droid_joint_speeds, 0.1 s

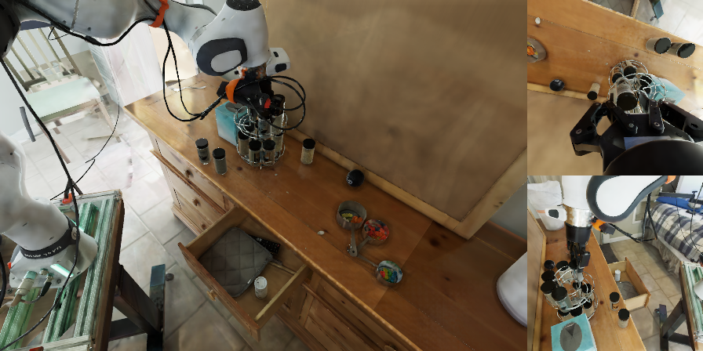R joints 13 11 3 -110 8 133 -37, 620 209 222, 16 19 -97, -75 66 0, 60. Camera 465 -495 736, 15 66 -74, 98 -22 0

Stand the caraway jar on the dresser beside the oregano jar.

[0.00, 0.00, 0.00, 0.00, 0.00, 0.00, 0.00, 0.31]
